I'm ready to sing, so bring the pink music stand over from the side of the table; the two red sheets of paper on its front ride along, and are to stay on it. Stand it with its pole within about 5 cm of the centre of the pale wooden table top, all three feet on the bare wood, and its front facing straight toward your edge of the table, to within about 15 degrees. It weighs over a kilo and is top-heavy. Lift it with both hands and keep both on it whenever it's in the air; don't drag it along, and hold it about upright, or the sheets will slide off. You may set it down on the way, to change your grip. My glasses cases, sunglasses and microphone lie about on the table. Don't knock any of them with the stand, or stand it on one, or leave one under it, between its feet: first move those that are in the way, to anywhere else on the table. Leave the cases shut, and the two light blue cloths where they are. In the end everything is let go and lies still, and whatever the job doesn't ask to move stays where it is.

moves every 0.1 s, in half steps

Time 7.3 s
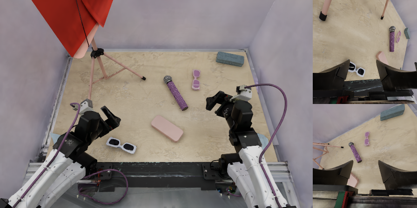C561 R571688362493535594592539492088 L449704339513564575582450528088

R488506510496494496500 L514506499492496500500
R472514521490488490500 L531514499483492501500
R455522537482480484500 L558518499472486501500
R441516552482474478500 L572510504469480501500
R451488553494478480500 L563490515477476498500
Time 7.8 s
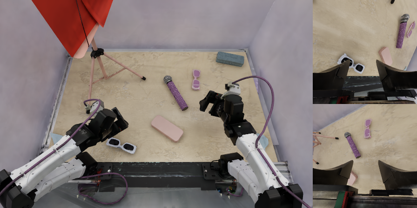C561 R565699365487552585595532495088 L459711337510578561584461536088

R455474560501480482500 L564482519481472496500
R457474561501480482500 L566482517480470495500
R454472564501480482500 L570478516480474495500
R450478568499478480500 L578484513477476498500
R450486568496476480500 L577494508473476500500
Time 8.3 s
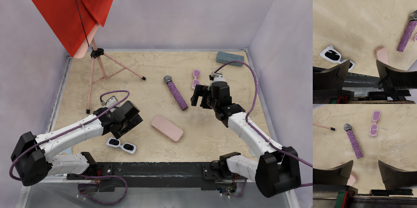C561 R556702375481563576597523505088 L473711339501588548580470552088

R450486568496476480500 L582492503472478498500
R449492567494476480500 L586494504470480497500
R446500559491474481500 L586498501469482498500
R445504556488474481500 L588500500467482497500
R459498541491480486500 L561496496474486498500
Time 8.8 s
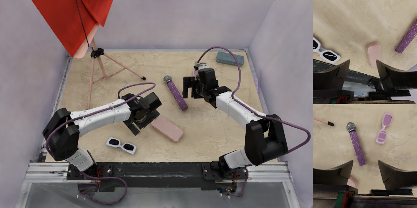C561 R546705387479571567598513516088 L491713342497595531574481565088

R458500540491478486482 L559496495474486498500
R455504537490476485482 L562496495472486501500
R445506547488474483487 L578498499470486500500
R453504536490478488500 L562502495475488501500
R457506528488478486500 L546502488472488501500
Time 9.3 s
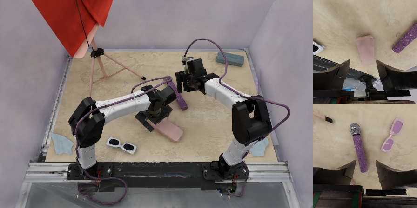C561 R539709395479578559597507525071 L504715345498598518569488571088

R461504524488478486500 L538494489473488500500
R457500528490478488500 L539490496474488498500
R461504524490478488500 L534494496477488501500
R468502514491480489500 L525496493479490502500
R478496506494484492500 L511492491485492502500
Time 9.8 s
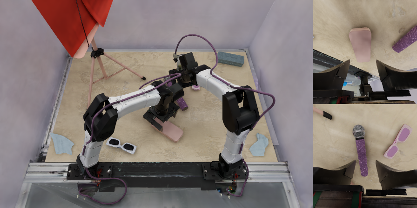C561 R533712401479584550594503534071 L514716345498600505565497576088

R479494505495486493500 L503490491487494502500
R479492505494488495500 L500488492490494502500
R475492512494488495500 L501488496492496503500
R475494512494486495500 L503490500493494502500
R476496508494486495500 L501492499492496503500
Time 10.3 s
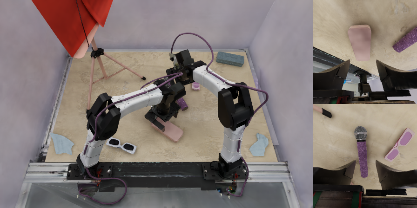C561 R531713403480586546592501538071 L515716345498600502564500577088

R477496504496486496500 L499492499493496502500
R482492502498490496500 L497490500494496503500
R484490499500492497500 L493490499496496502500
R486486501501492499500 L493490499496496502500
R487486502501494499500 L494490500
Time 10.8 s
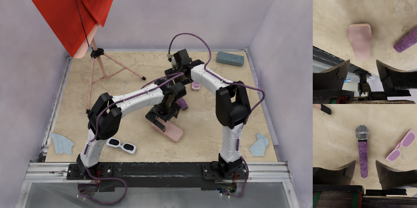C561 R530715403480588544591500541071 L516716344498600500564501577088

R487484505503494500500 L493490499
R487484505 L493490502
R489486503 L494494503
R493494502 L496496502
hold
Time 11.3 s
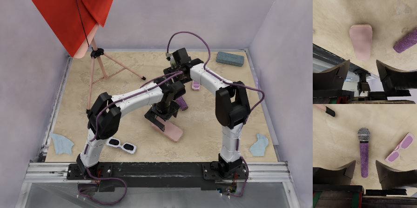C561 R528713404479587544590500543071 L515715345498600499562502578088

hold
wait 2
R497520500 L503520497
R493540499 L504540496500498500500
R490564499 L503566491501496501500
R489586498 L501588487
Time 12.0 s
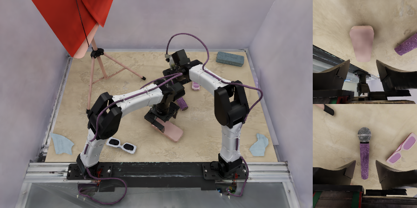C561 R528717404479588544590499544071 L514719344497600498561504579088

R493592496 L504592490
R494584500 L507586498
R495560506504504504500 L511566500
R495544509507504504500 L510552498
R496526507506504503500 L507534498
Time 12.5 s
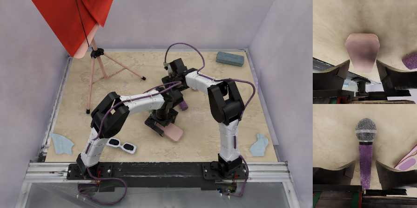C561 R527729403480588542590499544071 L514731344496600497559504580088

R499518504504504504500 L504524496
R500514500501504501460 L500518492500500500460
R501512499501504501460 L498518490500500500460
R501514496500504500460 L494518489499502501460
R503514494500504500462 L495518490500502503460
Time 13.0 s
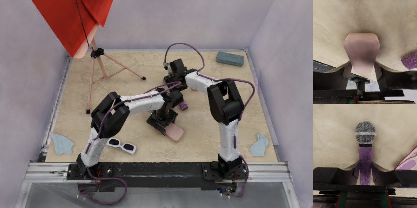C561 R527730404479588544590499544039 L515731344498600498559502580069

R503514494500504500462 L495518490500502503460
R503512494499502501462 L495516490500502503460
R500512494 L495518490
R501512496 L495518490
R503512494 L495518490
R503512494 L495518490
R503492494 L495496490
R503470494 L495476490
R503440494 L495452490
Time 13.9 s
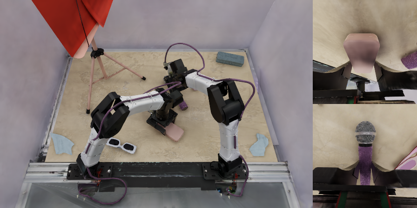C561 R527730404479587544590499544039 L515731344498600498559503581069

R503412494 L498430493
R503408494 L500430494
R500406503 L503440500
R499416504507502504490 L501454499
R497424506509502505490 L501458499
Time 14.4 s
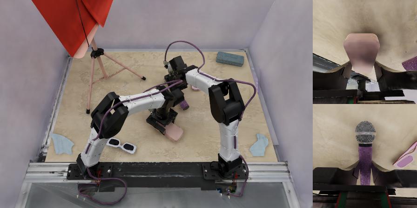C561 R527726402481590539590500544039 L514728343495600496559506580069

R496428510510502504490 L504458501504500496490
R495430512512502505490 L507458504505500494490
R495432512512500505490 L507460504505500494490
R492430514512500505490 L507468504505500494490
R494434516512500505490 L504482501
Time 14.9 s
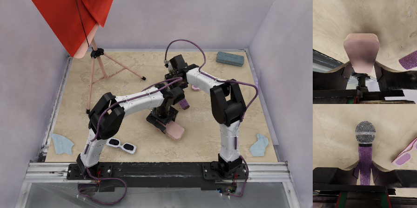C561 R527722402480589541590500543039 L515722343498600498559503580069

R495450514510500504490
R499480504 L499510501
R503508494 L499510501
R504520493 L499510501
R504520496 L499510501
